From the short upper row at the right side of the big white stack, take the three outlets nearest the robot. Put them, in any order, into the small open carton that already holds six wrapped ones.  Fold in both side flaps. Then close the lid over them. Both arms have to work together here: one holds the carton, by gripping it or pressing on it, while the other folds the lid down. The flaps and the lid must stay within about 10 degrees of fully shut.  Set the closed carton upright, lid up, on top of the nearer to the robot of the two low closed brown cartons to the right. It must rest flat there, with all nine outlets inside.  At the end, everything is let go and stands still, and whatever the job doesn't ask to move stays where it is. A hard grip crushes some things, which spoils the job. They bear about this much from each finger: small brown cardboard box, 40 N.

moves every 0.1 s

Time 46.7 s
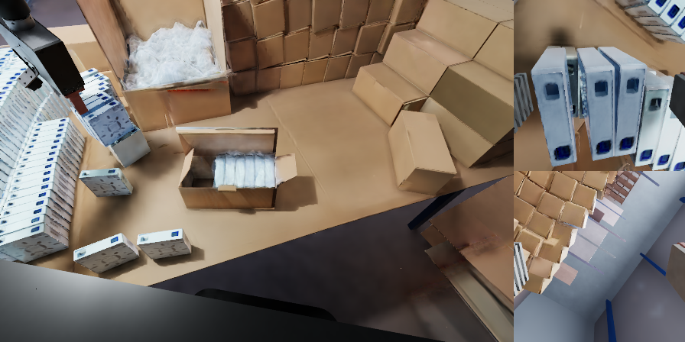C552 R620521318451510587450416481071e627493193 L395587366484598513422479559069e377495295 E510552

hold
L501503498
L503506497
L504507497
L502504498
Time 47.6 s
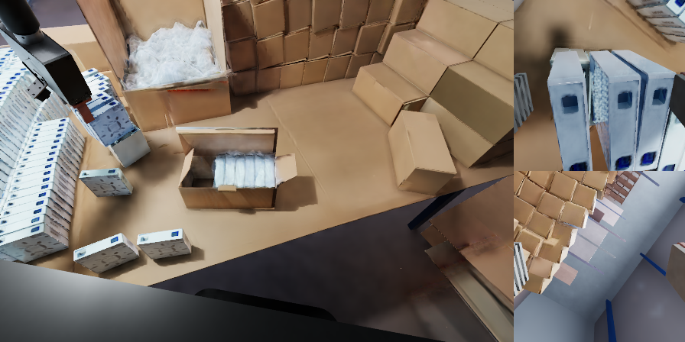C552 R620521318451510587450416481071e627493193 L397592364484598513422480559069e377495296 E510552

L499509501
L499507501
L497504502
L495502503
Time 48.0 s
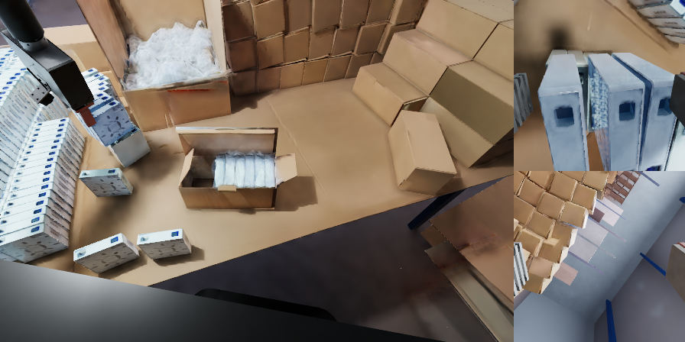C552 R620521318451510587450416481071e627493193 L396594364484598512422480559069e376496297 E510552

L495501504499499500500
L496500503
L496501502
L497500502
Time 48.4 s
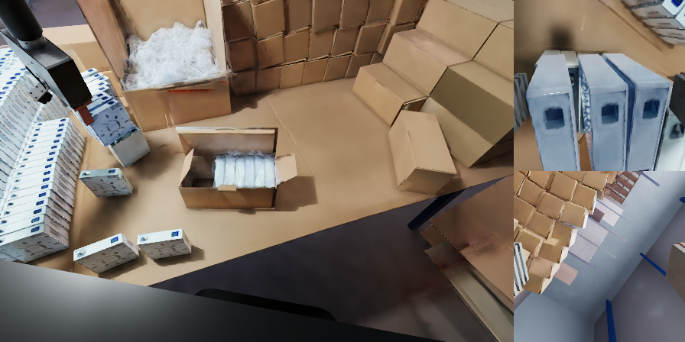C552 R620521318451510587450416481071e627493193 L395594366484598512422480559069e376497298 E510552

L498501501499500498500
L499502501498500497500
L499503501497500497500
L498503501497500497500
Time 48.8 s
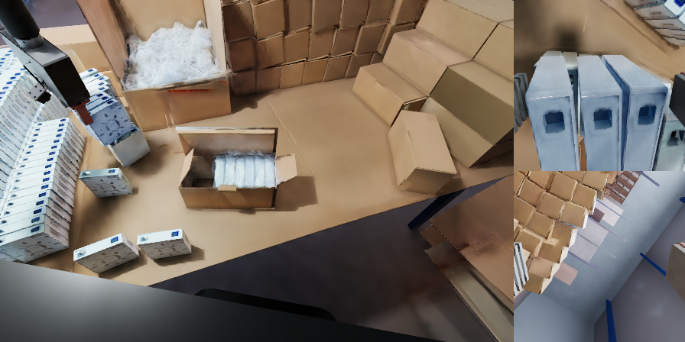C552 R620521318451510587450416481071e627493193 L394595366487599509421485559069e374499299 E510552

L498503501498500496500
L499502500
L500502500498500497500
L500503500496500496500
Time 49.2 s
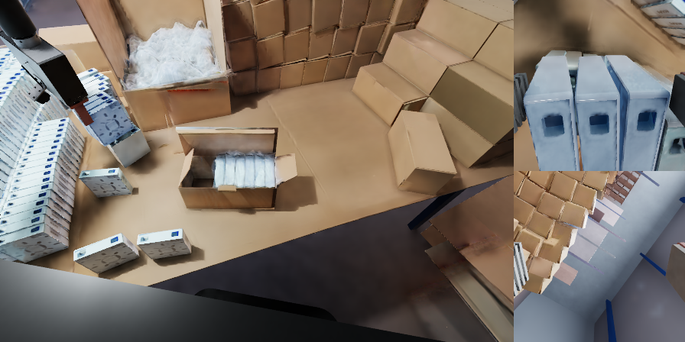C552 R620521318451510587450416481071e627493193 L393596366492600506421490560069e371501300 E510552

L500504500496500496500
L500504500496500496500
L499504500496499495500
L499503499497499496500
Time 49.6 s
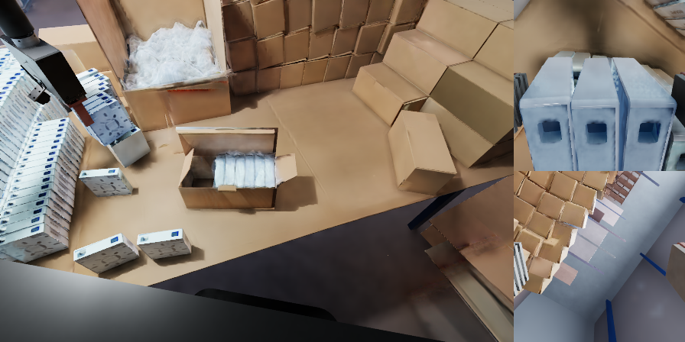C552 R620521318451510587450416481071e627493193 L393598366499600501420499560069e369504302 E510552

hold
hold
hold
hold
L500500500500500500460
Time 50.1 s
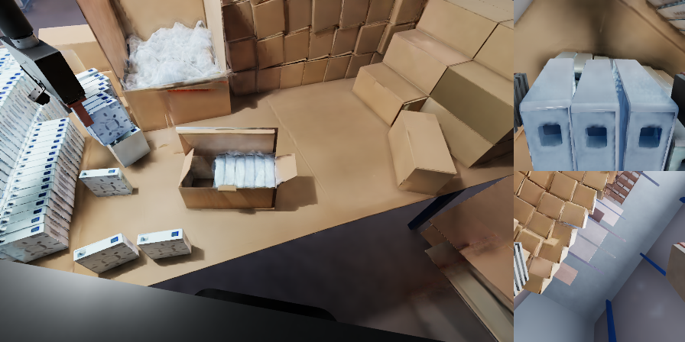C552 R620521318451510587450416481071e627493193 L393598366500600500420500560069e368505303 E510552

L500500500500500500460
L500500500500500499460
L500500500500500500460
L501500500500500500460
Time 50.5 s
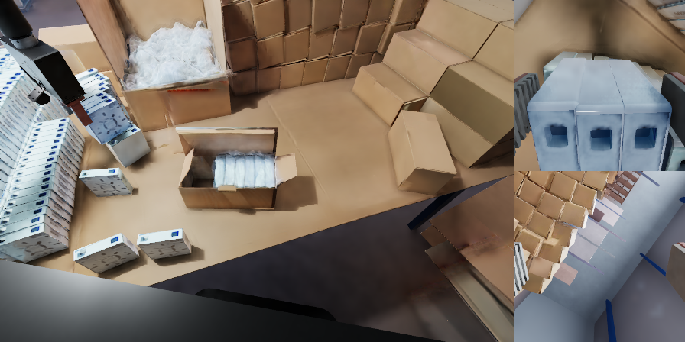C552 R620521318451510587450416481071e627493193 L393598366500600500420500560059e368505303 E510552

L500500500500500500460
L500499500
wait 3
L500497500
L501493500
L501482499
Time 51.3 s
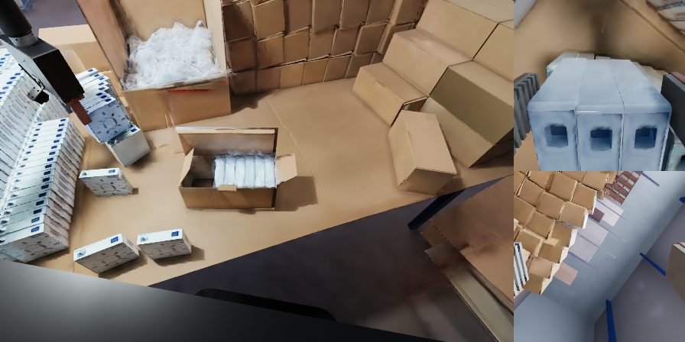C552 R620521318451510587450416481071e627493193 L393597366500600499420500560059e368505303 E510552

L501472499
L501463500
L501459500
L501458500
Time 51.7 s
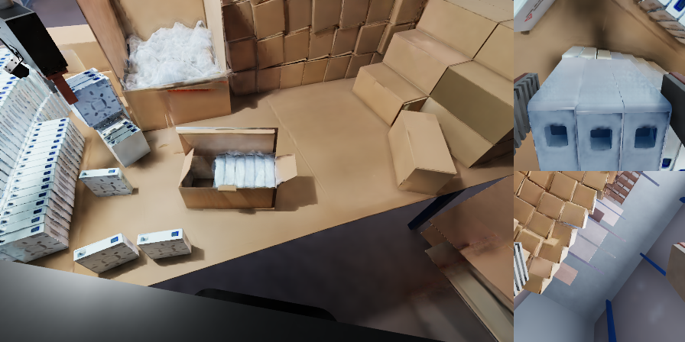C552 R620521318451510587450416481071e627493193 L394583366500600499420500560059e371501300 E510552

L501458499
L501475499
L501493500
hold
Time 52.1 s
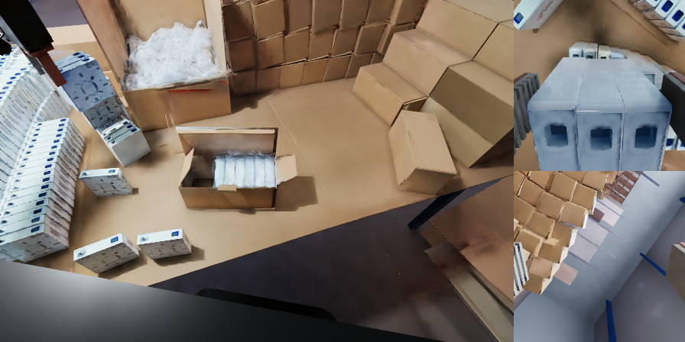C552 R620521318451510587450416481071e627493193 L394573366500600500420500560059e374498298 E510552

hold
hold
L504497500e501498499
L517492498501498499490e508494497
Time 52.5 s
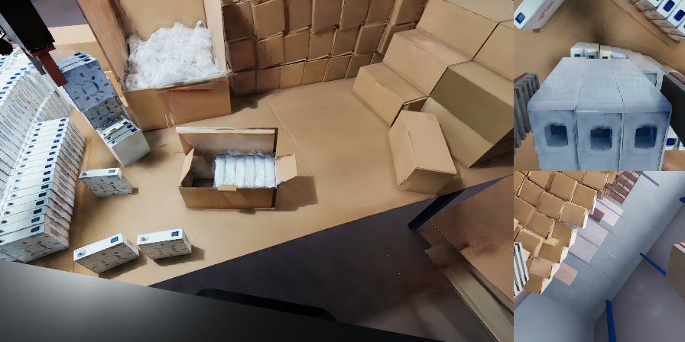C552 R620521318451510587450416481071e627493193 L396572365500600500419500559059e375497298 E510552

L534487494502496498490e516487492
L549482489503494498490e524482488
L560480483503492498490e531480485
L567481476502491498490e536479482
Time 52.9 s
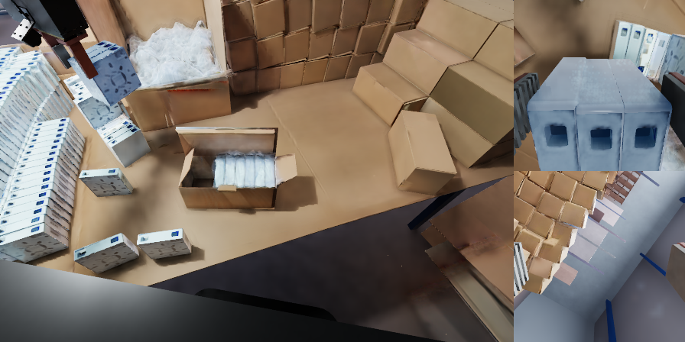C552 R620521318451510587450416481071e627493193 L418565360503600503413501550059e386491293 E510552

L570485469501489498490e541480478
L570490463500487499490e544481475
L567496459500486500490e545484473
L561503457499485501490e544488472
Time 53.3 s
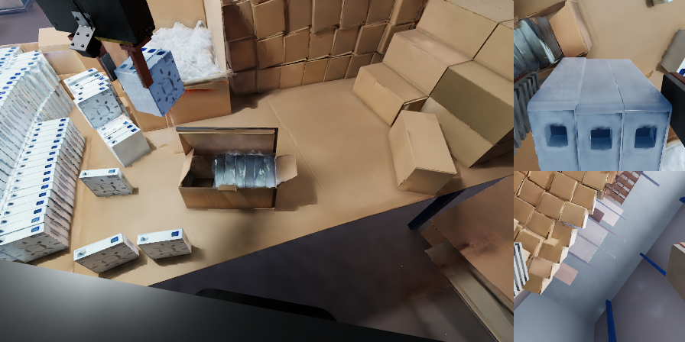C552 R620521318451510587450416481071e627493193 L444561346504600504406503534059e402484284 E510552

L552509457498484501490e543492472
L544513460498484501490e539495473
L535515465498485502490e535499476
L526515471498488502490e529501481
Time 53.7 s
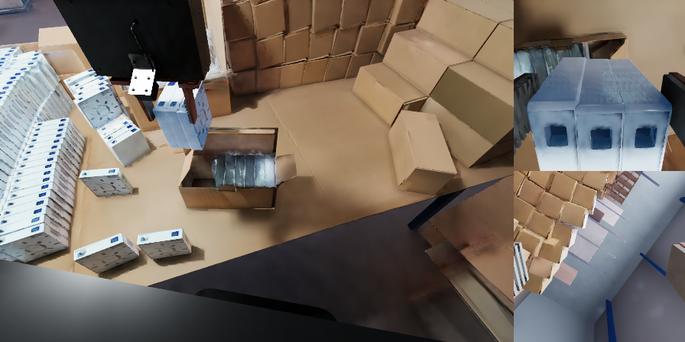C552 R620521318451510587450416481071e627493193 L464567329502600500401502510059e419482274 E510552

L518512479499490502490e521501486
L510507489500494501490e512501492
L504502496e505500497
hold
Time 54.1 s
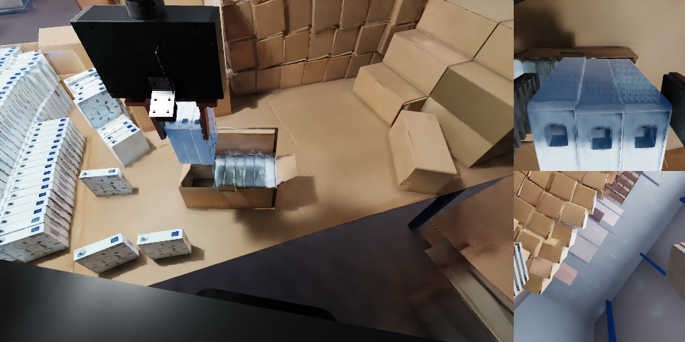C552 R620521318451510587450416481071e627493193 L469570323500600499400500501059e424482270 E510552

hold
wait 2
L500506501501500500490
L501512501503500500490
L501508500
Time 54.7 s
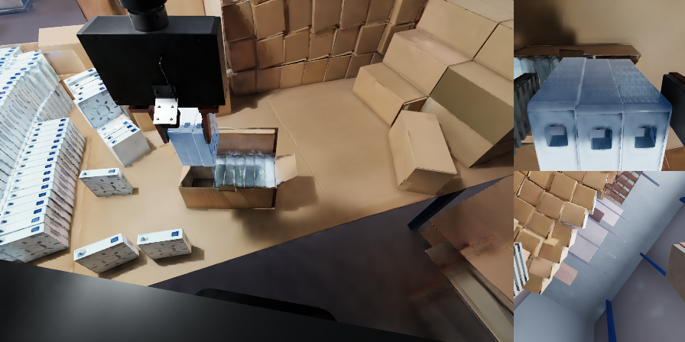C552 R620521318451510587450416481071e627493193 L469573323501600502400500501059e425482269 E510552

L502508500503500500490
L502512501504500500490
L501508501
L501508501502500500490
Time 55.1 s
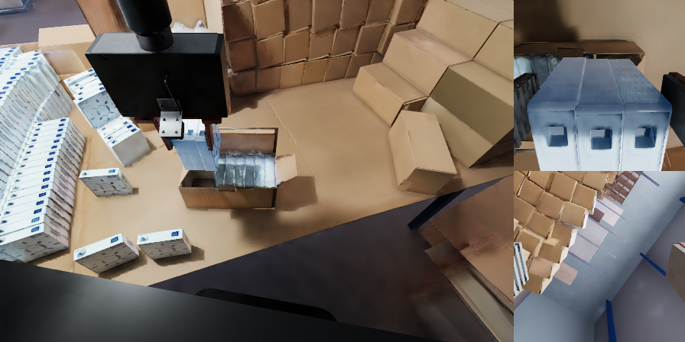C552 R620521318451510587450416481071e627493193 L470577323500600506400500501059e425482267 E510552

L502512501503500500490
L501508500
L501508501503500500490
L502512501504499500490
